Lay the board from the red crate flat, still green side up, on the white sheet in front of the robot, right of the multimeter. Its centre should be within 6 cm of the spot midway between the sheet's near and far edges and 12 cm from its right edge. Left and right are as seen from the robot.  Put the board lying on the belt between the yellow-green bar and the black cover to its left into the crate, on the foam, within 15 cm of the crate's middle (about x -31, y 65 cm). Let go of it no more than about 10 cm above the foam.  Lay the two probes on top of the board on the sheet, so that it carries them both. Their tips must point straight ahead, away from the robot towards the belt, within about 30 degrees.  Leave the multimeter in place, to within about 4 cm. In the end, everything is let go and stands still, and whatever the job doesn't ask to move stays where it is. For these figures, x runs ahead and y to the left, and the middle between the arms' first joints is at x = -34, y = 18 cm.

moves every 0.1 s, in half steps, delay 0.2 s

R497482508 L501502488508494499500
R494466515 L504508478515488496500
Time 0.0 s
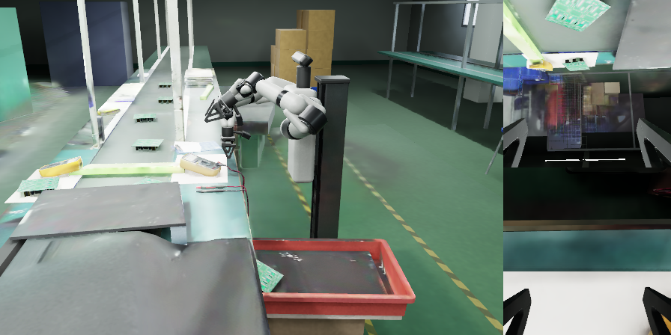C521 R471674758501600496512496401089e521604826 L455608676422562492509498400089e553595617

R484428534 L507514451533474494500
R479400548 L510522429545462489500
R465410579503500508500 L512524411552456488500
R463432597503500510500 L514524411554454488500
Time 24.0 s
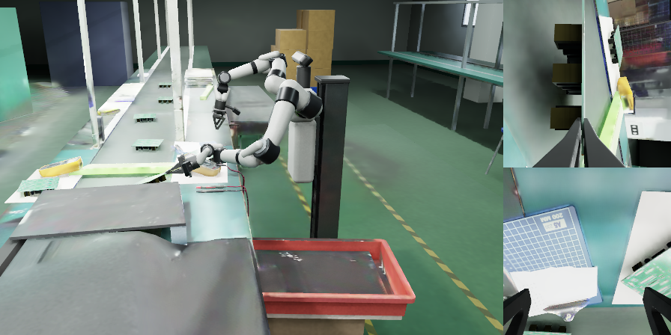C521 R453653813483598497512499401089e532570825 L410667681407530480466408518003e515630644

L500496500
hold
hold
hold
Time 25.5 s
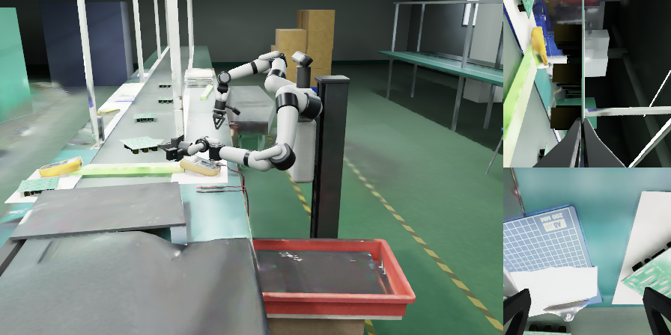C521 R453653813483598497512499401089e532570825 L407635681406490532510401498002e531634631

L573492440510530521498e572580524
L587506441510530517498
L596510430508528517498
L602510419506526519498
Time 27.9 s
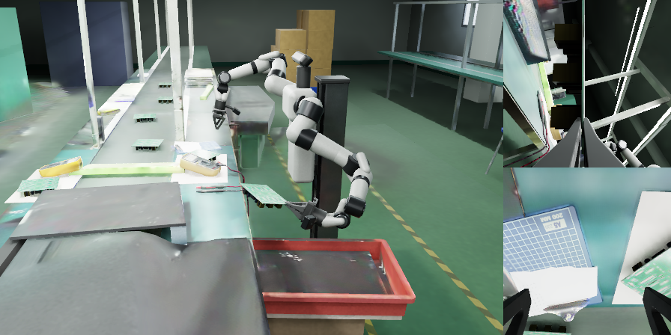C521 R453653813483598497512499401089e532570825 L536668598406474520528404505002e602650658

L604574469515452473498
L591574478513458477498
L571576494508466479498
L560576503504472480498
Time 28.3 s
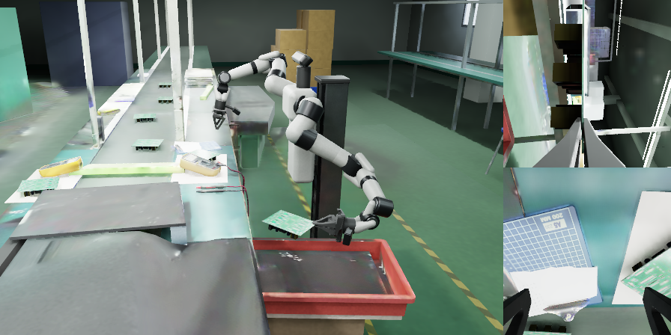C521 R453653813483598497512499401089e532570825 L557684591401494485506400501002e602654668

L542584517498482482498
L527586527494490481498
L513594546494496479498e485518543
L508590551490500481498e479520546
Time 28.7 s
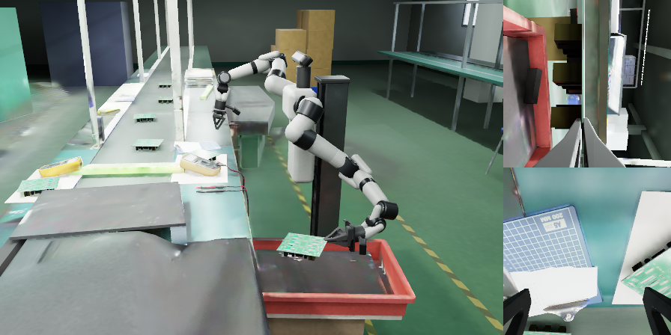C521 R453653813483598497512499401089e532570825 L564701593404509473490400503002e599658675

L503578547491500489498
L494566538493502493498
L498548522494500495498
L503536512e474514499
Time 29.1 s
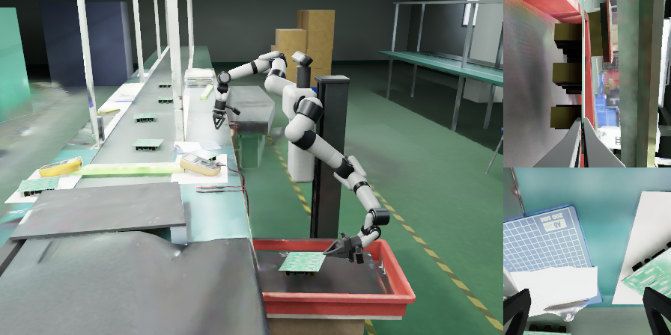C521 R453653813483598497512499401089e532570825 L565719602406521474476403509002e596661681

L506528505e471514491
L502522500
L502506498
hold
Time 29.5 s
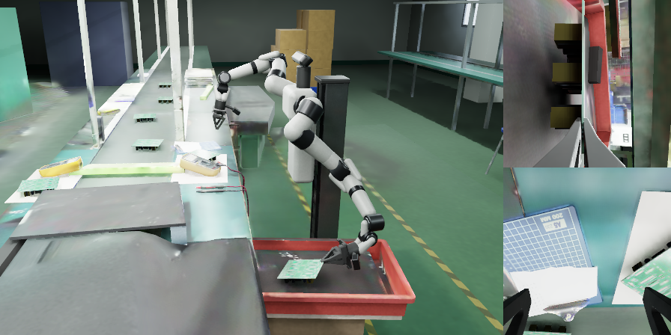C521 R453653813483598497512499401089e532570825 L565726604406522473475404510002e593663681

hold
hold
hold
hold
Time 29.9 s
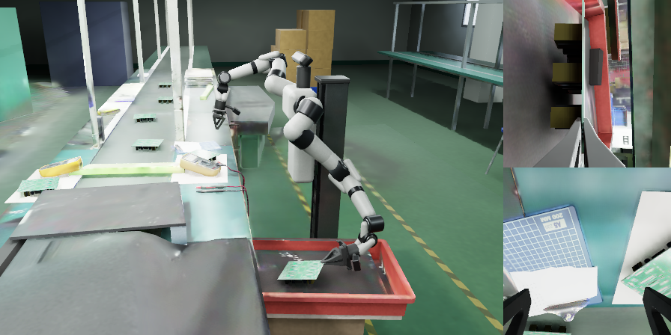C521 R453653813483598497512499401089e532570825 L565727604406522473475404510002e592663681

hold
hold
L502500500500500500517
L504500500500500500517
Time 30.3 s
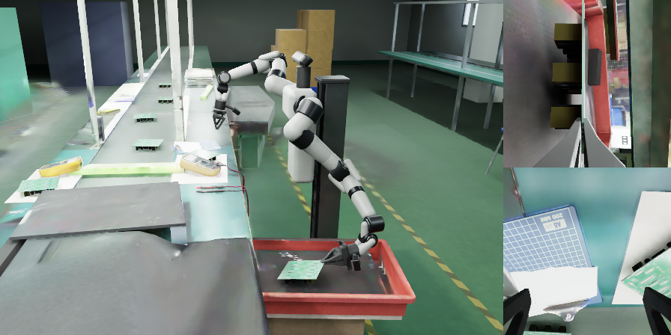C521 R453653813483598497512499401089e532570825 L565726604406521473476403510002e592663681

L504500500500500500532
L504502502500500500521
L504502502500500498530
L506502503500500498521e490504501
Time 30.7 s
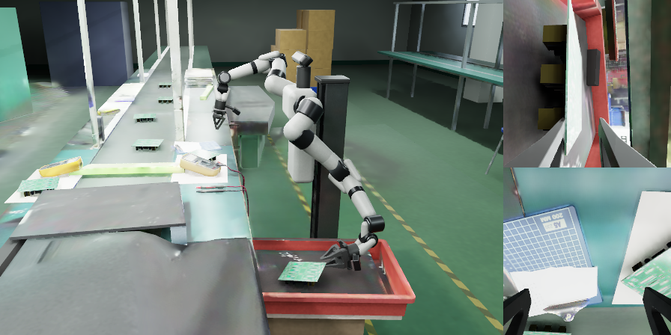C521 R453653813483598497512499401089e532570825 L565726604406520473477403510036e592663680

L508504503500500498528e488504499
L504500500500500500519
L517500508502498500510
L533496512
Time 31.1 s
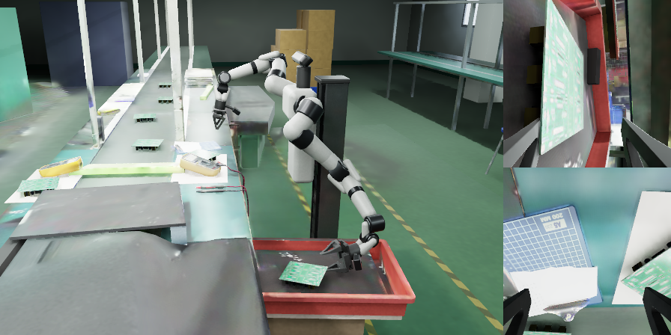C521 R453653813483598497512499401089e532570825 L566726604406520474476403511072e592663680

L545480511
L555468510
L544444501
L527428495
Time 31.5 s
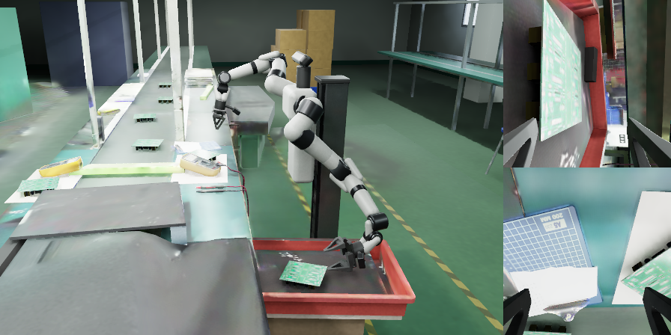C521 R453653813483598497512499401089e532570825 L571723605406520473477403510073e594662681

L515442494
L514468500
L512490503
L511500505
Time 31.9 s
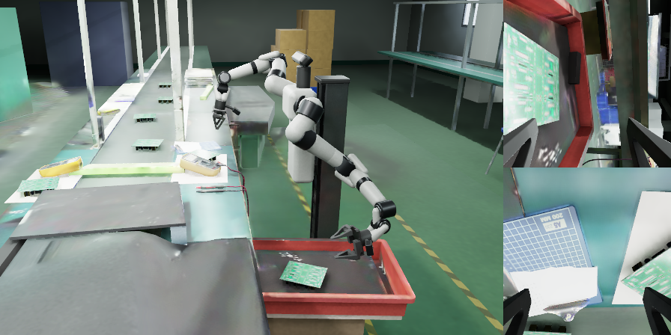C521 R453653813483598497512499401089e532570825 L575710603405519474478403511073e598660684

L508504503
L508504503
L508504503
L508506503
L506504503
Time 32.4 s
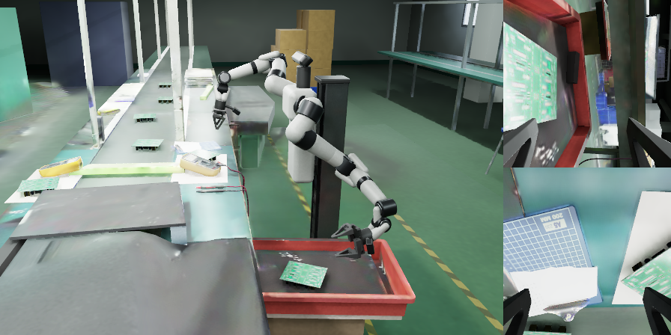C521 R453653813483598497512499401089e532570825 L575709604406519473477403510073e598659684

L504502502
hold
hold
hold
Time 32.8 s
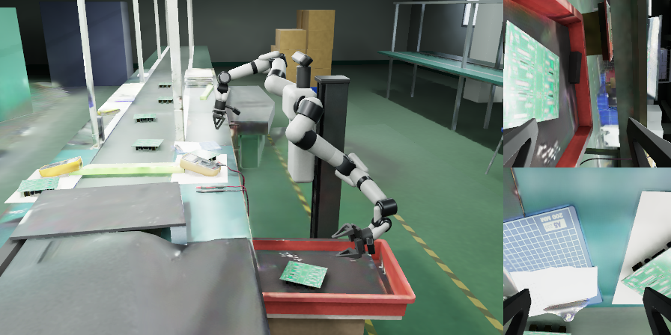C521 R453653813483598497512499401089e532570825 L576709604406520473476403510073e598659684

hold
R502498482
R504496466
R506490426
R503482398
R504480374498498500500
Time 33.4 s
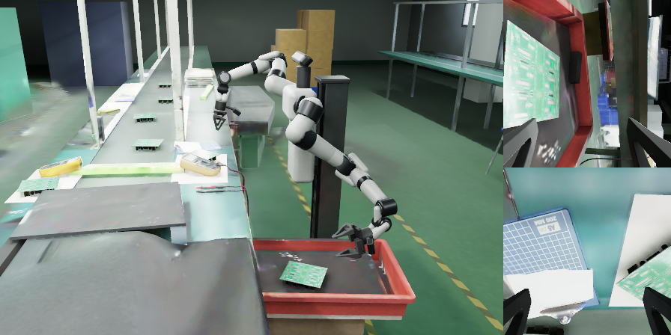C521 R455653809484599498511500401089e532571825 L576709604406520473476403510073e598659685

R504480370
R505482366498498500500
R505482364
R503482364498498500500
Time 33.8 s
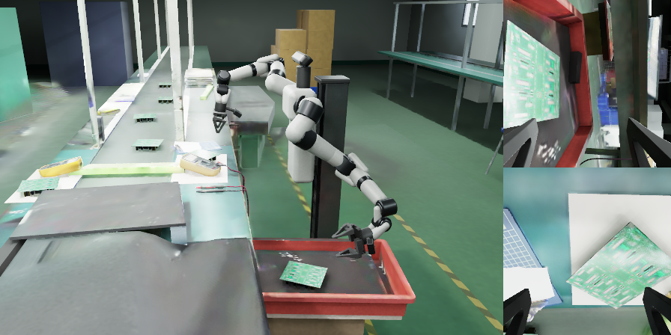C521 R457650782486599499510501401089e528579826 L576709604406520473476403510073e598659685

R507484360
R508488358
R508488358496496500500e427550452
R507490360e422534439
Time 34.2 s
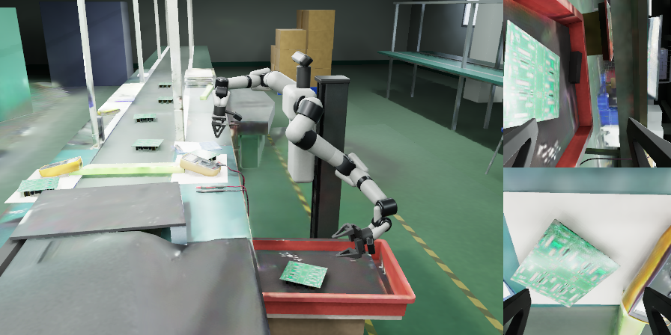C521 R458649759487599500509502400089e518594824 L576709604406520473476403510073e598659685

R494486369
R495490365500498504500
R505504362e425508409
R501500363500498500500e430492404
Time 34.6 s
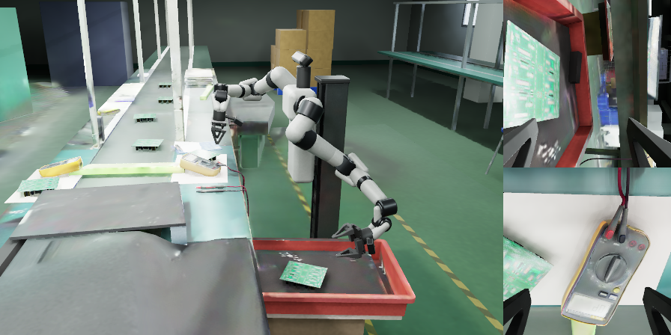C521 R461650728490600499511500401089e502604810 L576709604406520473476403510073e598659685

R499494363
R501502363
R508510368498496500500
R506524390500498498486e468488404
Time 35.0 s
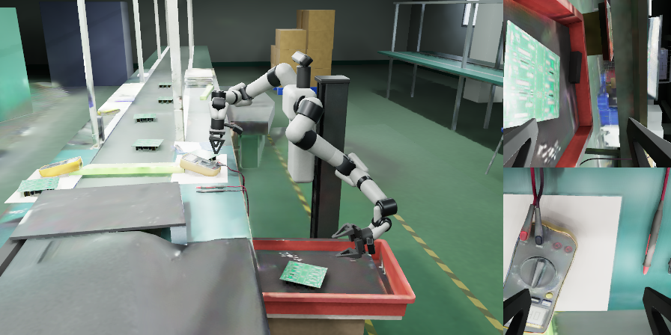C521 R461652702491600499511500401089e490606791 L576709604406520473476403510073e598659685

R504534408500498500486e479480417
R501548440498498504467
R500558466498500504474
R502552484500500500477e498490480
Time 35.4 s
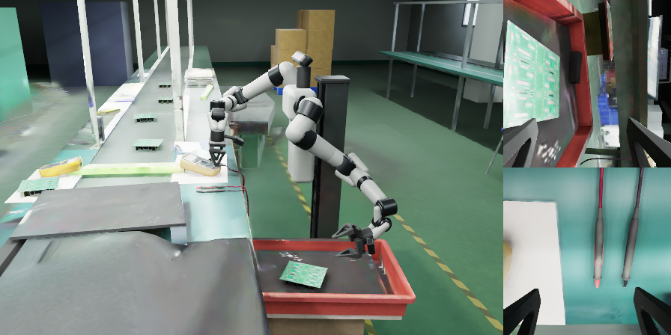C521 R462660684492600498512499401061e484606775 L576709604406520473476403510073e598659685

R503540490500500498492e498474484
R495504491
R497488490
R503494494
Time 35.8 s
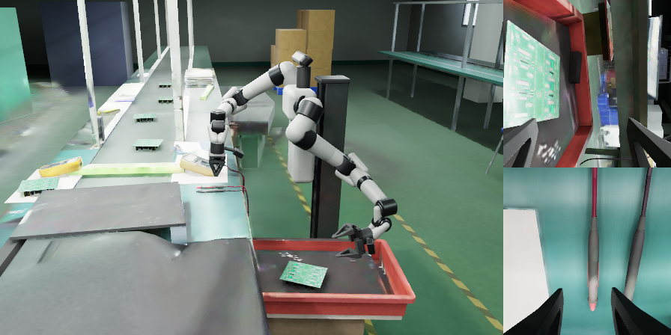C521 R462670684492600500511501401038e484606772 L576709604406520473476403510073e598659685

R501496494
R501494494
R503494494
R500496496
R500498496
hold
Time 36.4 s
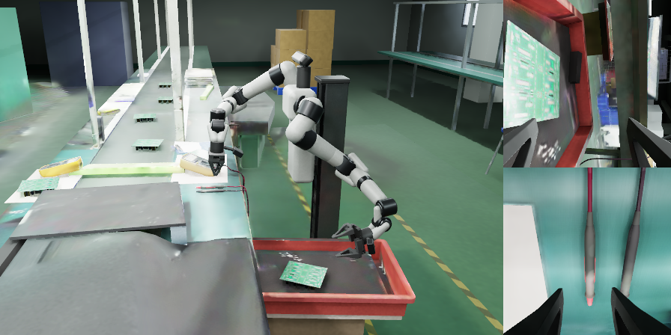C521 R462669683492600500511500401038e484605771 L576709604406520473476403510073e598659685

hold
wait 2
R494512499
R488526497
R480546496
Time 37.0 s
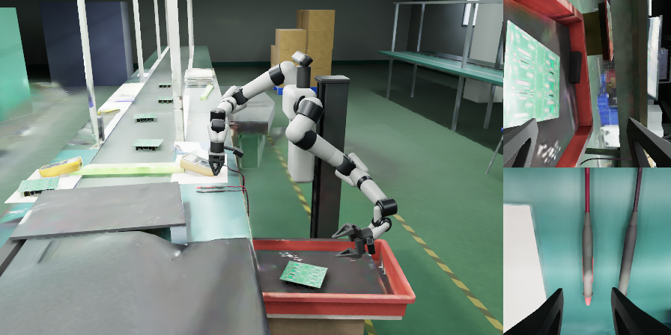C521 R462669682492600499512500401038e484605771 L576709604406520473476403510073e598659685

R480562496e499508476
R490564499e500506478
R494548499
R492530497
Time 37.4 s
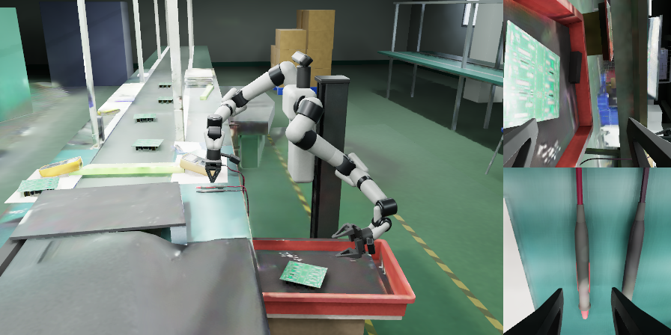C521 R459680682493600499510500401038e484607767 L576709604406520473476403510073e598659685

R502530498
R504522502502500500470
R504512502502498500470
R502506502500498500484
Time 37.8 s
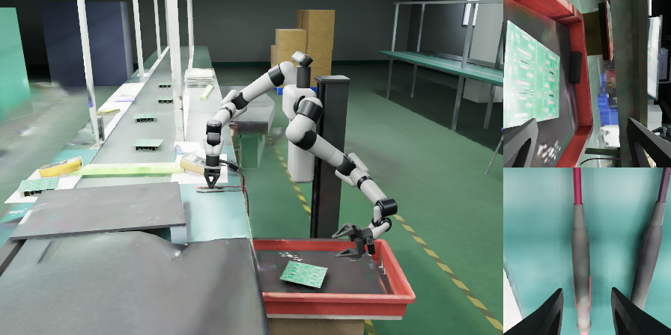C521 R457683681492600498511499401031e484608766 L576709604406520473476403510073e598659685

R500506502
R500506504
R500506504
R500504502
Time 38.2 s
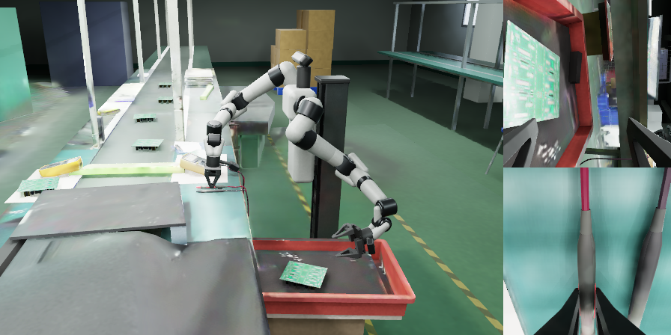C521 R458684680492600498511499401012e484609766 L576709604406520473476403510073e598659685

hold
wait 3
R502484504
R502468504
R507428509
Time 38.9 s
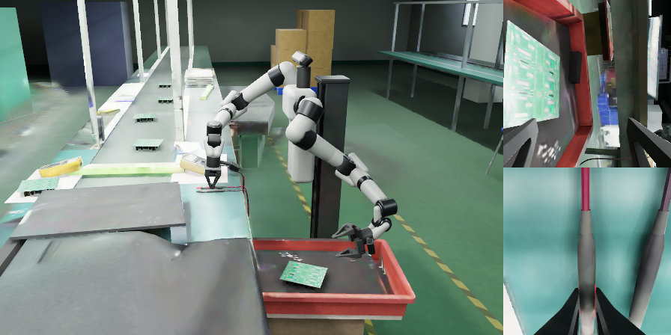C521 R458684681492600498512499401012e484608766 L576709604406520473476403510073e598659685

R505392511
R505388531
R510406557e510418557
R514438592e524420579
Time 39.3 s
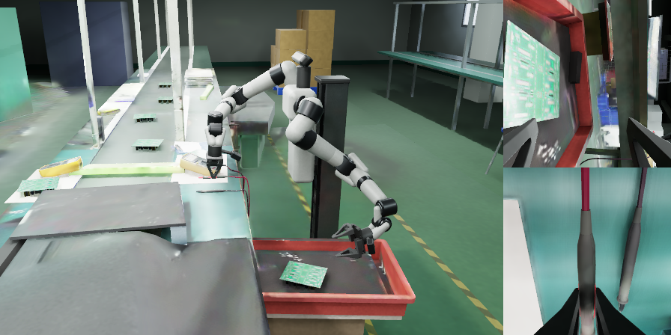C521 R460667683492600497513498401012e485600773 L576709604406520473476403510073e598659685

R512452608
R517470623
R518480629
R508486630
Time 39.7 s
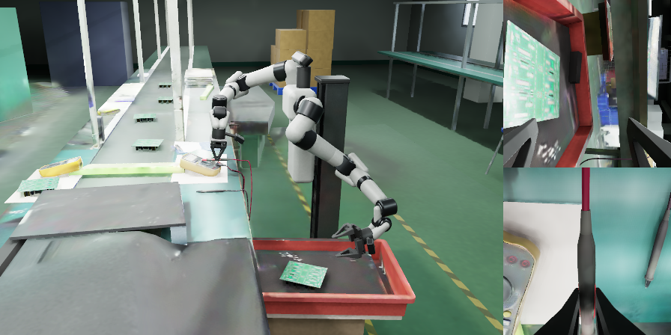C521 R464657703491600498512499401012e491588789 L576709604406520473476403510073e598659685

R494486626
R478490622
R469492617
R453496614
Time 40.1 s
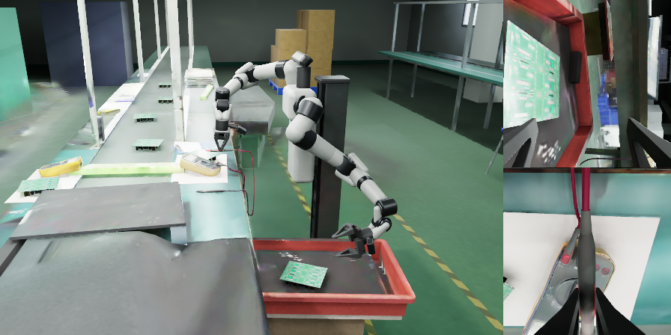C521 R464656728493600498512499401012e502581805 L576709604406520473476403510073e598659685

R439498614
R435504612
R434508607
R434510603e496528514
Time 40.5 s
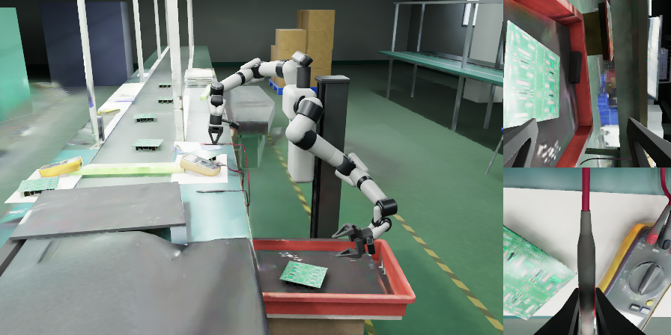C521 R453656751492600498513500401012e509579812 L576709604406520473476403510073e598659685

R437514596e489534509
R453532577
R465544559
R484558516
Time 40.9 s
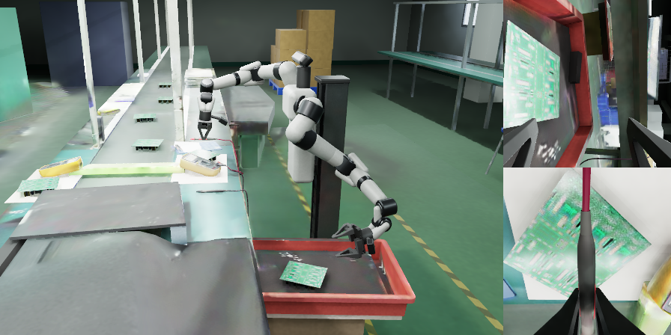C521 R438659774491600500510501401012e508584814 L576709604406520473476403510073e598659685

R494566499
R501558492
R499542490
R493522491
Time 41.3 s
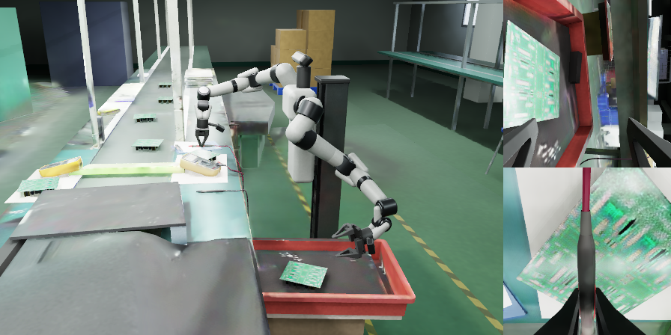C521 R437670777492600500512500401012e506591814 L576709604406520473476403510073e598659685

R493514493
R497508494
R495500493
R493496493
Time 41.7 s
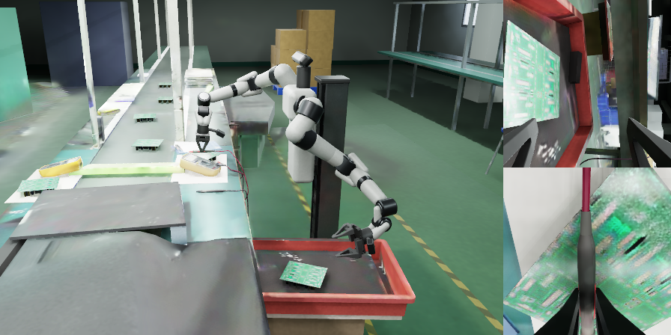C521 R437676777493600499512500401012e505595814 L576709604406520473476403510073e598659685

R495496493
R495496493
R495496493
R497496494
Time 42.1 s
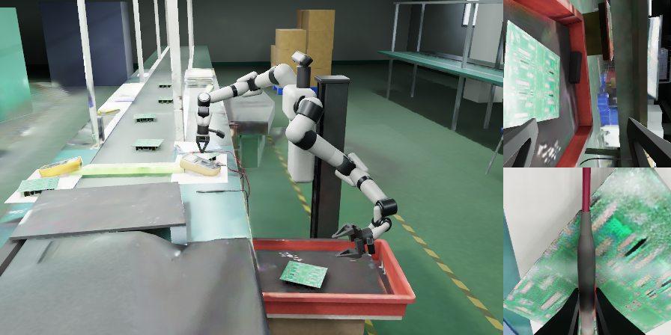C521 R437676777493600499512500401012e505595814 L576709604406520473476403510073e598659685

R498496496
R498496498
hold
hold
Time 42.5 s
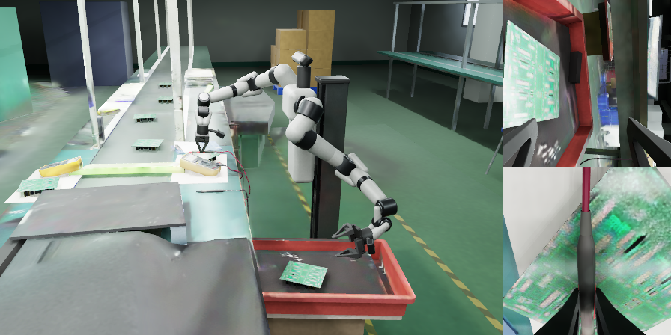C521 R437676777492600499512500401012e505595814 L576709604406520473476403510073e598659685

R500498500500500500514
R500498500500500500511
R500498500500500500514
R500498500500500500507
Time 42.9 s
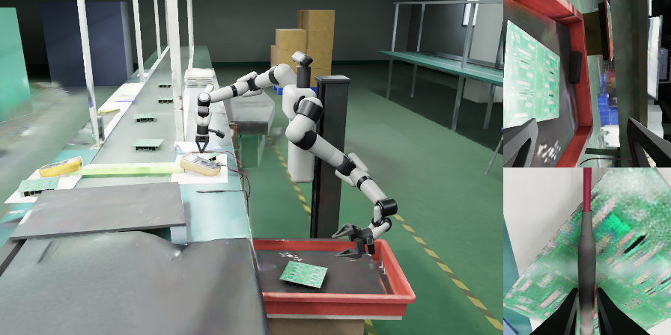C521 R437676777492600499512500401019e505595814 L576709604406520473476403510073e598659685

hold
hold
hold
hold
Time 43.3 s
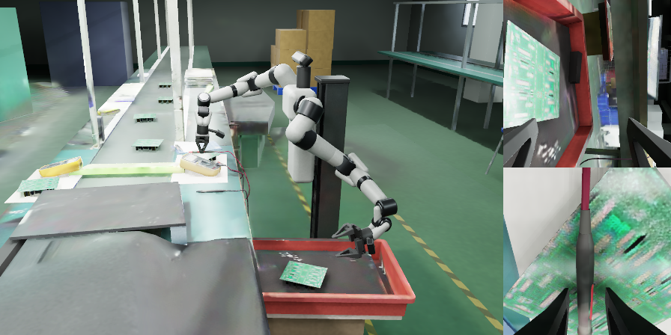C521 R437676777492600499512500401028e505594813 L576709604406520473476403510073e598659685

R500482500
R500466500
R498428500
R504404502
R508406479
R517424456
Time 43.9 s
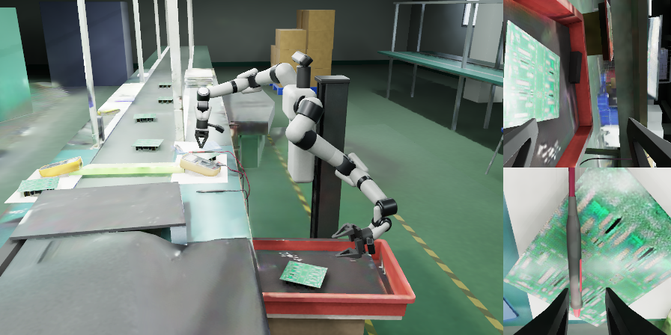C521 R437666774492600497512498401028e506590813 L576709604406520473476403510073e598659685

R533458421
R539478400
R545488382
R545492380
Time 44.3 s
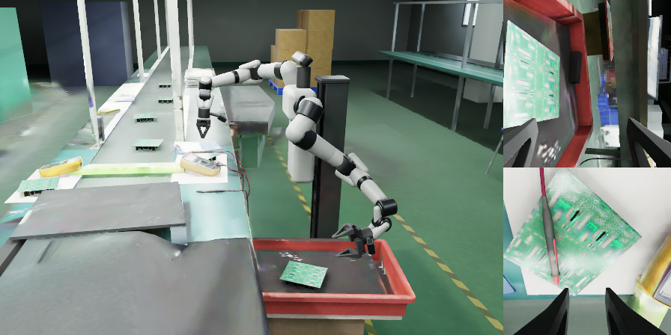C521 R441653763492600498510499401028e507581812 L576709604406520473476403510073e598659685

R544496378e471514475
R542496378e461522468
R540502374
R538508373
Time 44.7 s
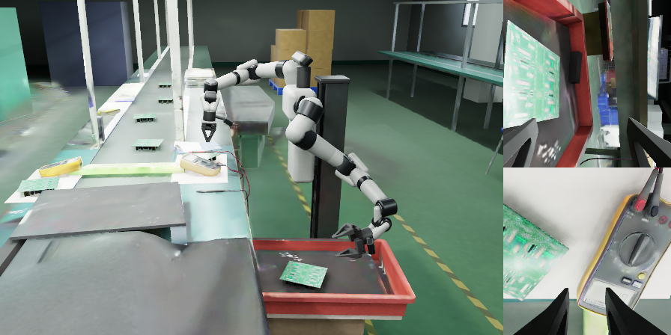C521 R450650738491600498511499401028e503580806 L576709604406520473476403510073e598659685

R534508371
R531504369
R525506368
R516510371502496500500
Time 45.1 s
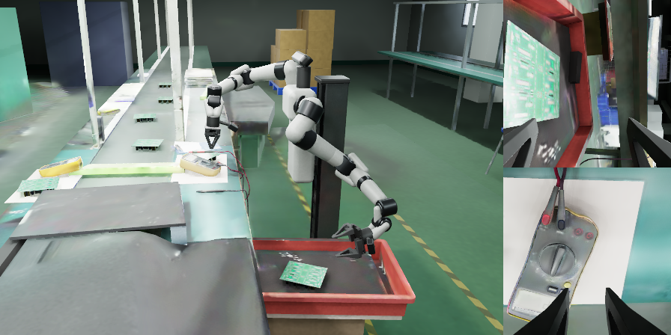C521 R456651712491600498511499401028e493585795 L576709604406520473476403510073e598659685

R516514371e466510386
R514518373e475504381
R510526390
R510534405
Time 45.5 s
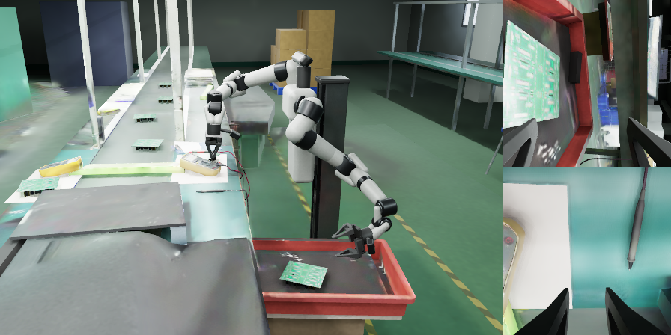C521 R459653687492600499512500401028e485589775 L576709604406520473476403510073e598659685

R509558441500496500508
R509580469500498498508e500528460
R503564488500500498506e503516476
R499540494
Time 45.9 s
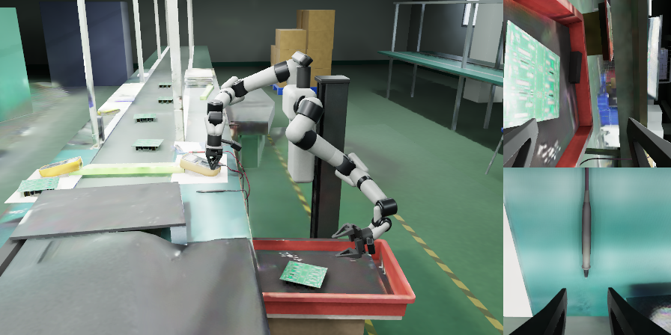C521 R461660670492600498514499401034e483593759 L576709604406520473476403510073e598659685

R499516492
R502510496
R500508500
R500508502
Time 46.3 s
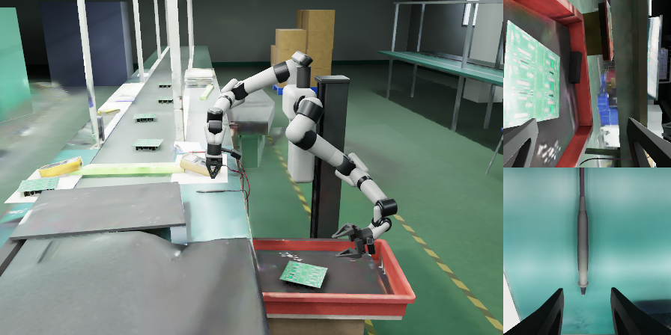C521 R461667669492600499513500401037e484595756 L576709604406520473476403510073e598659685

R500508502
R500508502
R500506502
hold
hold
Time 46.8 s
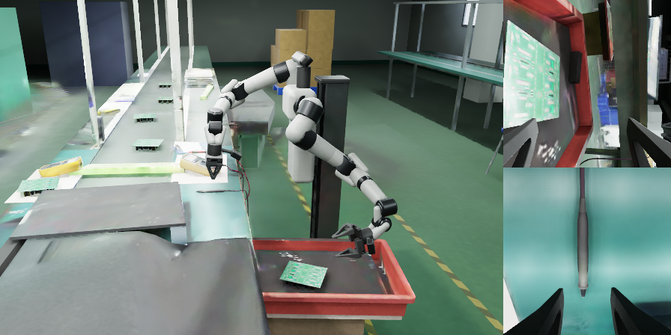C521 R461667670492600499513500401037e484595756 L576709604406520473476403510073e598659685

hold
R496514502
R496526502
R496548504500502500500
R496558502
R498556502
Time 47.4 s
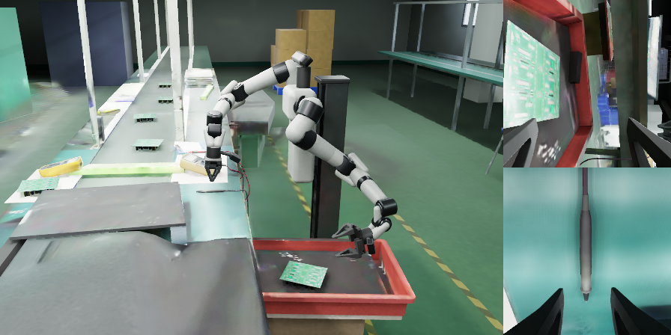C521 R459672670492600499512500401037e484597756 L576709604406520473476403510073e598659685

R502546500
R505530494
R504522496
R504510496500500500470
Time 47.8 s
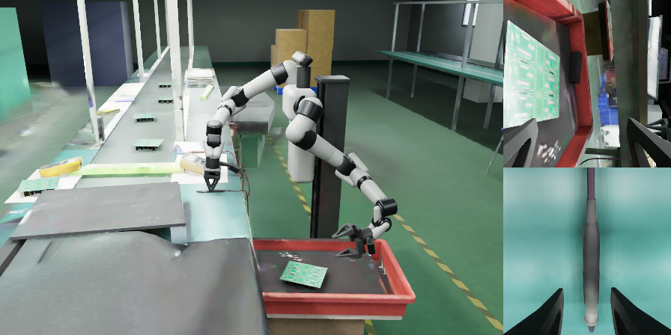C521 R458682671491600499511500401037e484602754 L576709604406520473476403510073e598659685

R504504498500500498470
R502500496500500500484
hold
hold
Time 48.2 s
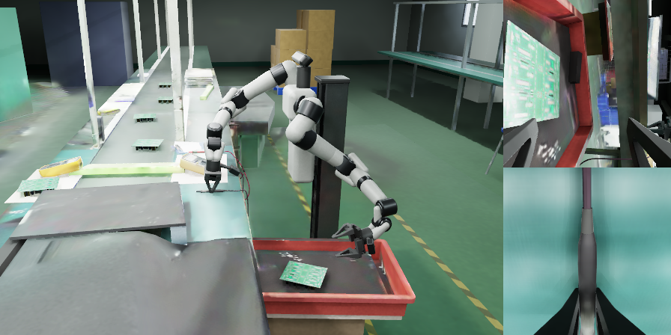C521 R459684671492600499511500401012e484603754 L576709604406520473476403510073e598659685

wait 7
R502482502
R504464504
R507424511
R500394518
R498392540
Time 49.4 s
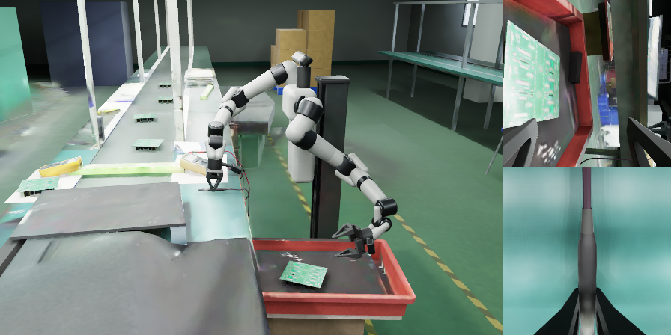C521 R461681670492600498512499401012e484601755 L576709604406520473476403510073e598659685

R501410563
R503440597
R505458615
R506470629
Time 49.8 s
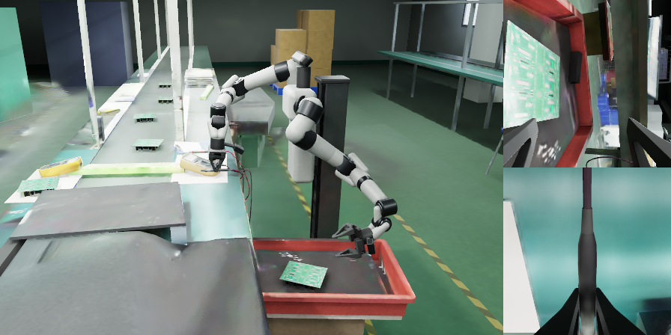C521 R463662678492600498513499401012e485591767 L576709604406520473476403510073e598659685

R509480636
R503484637
R497484633
R484486627
